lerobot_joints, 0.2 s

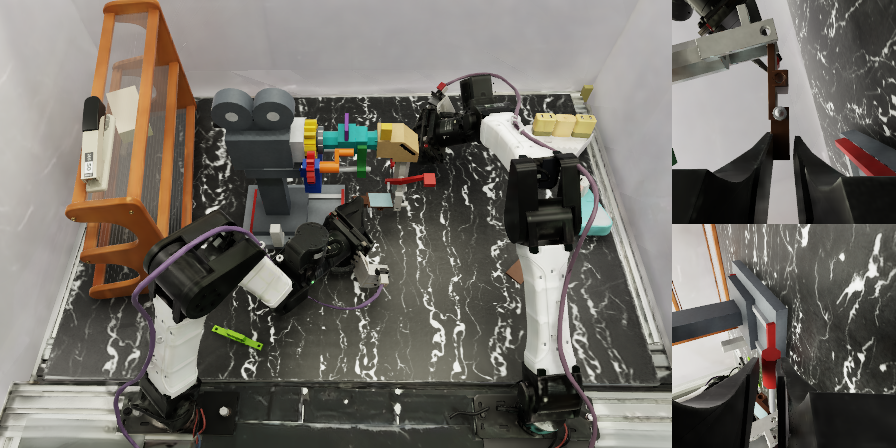R joints 7 143 118 -33 -57 31, 510 -93 78, 19 87 -46, 0 -47 -88, 13. L joints -43 115 39 66 0 100, 376 -10 84, 71 -68 -19, -1 25 -97, 13. Camera -172 -4 921, 52 4 -85, 2 -100 -4
{"right_j1.pos": 6.6, "right_j2.pos": 143.4, "right_j3.pos": 118.1, "right_j4.pos": -33.0, "right_j5.pos": -57.4, "right_j6.pos": 31.0, "right_grip.pos": 15, "left_j1.pos": -43.4, "left_j2.pos": 115.5, "left_j3.pos": 38.8, "left_j4.pos": 66.2, "left_j5.pos": 0.2, "left_j6.pos": 100.2, "left_grip.pos": 15}

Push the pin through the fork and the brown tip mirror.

{"right_j1.pos": 6.6, "right_j2.pos": 143.4, "right_j3.pos": 118.1, "right_j4.pos": -33.0, "right_j5.pos": -57.4, "right_j6.pos": 31.0, "right_grip.pos": 0, "left_j1.pos": -43.5, "left_j2.pos": 115.4, "left_j3.pos": 40.0, "left_j4.pos": 65.8, "left_j5.pos": 0.1, "left_j6.pos": 100.1, "left_grip.pos": 0}
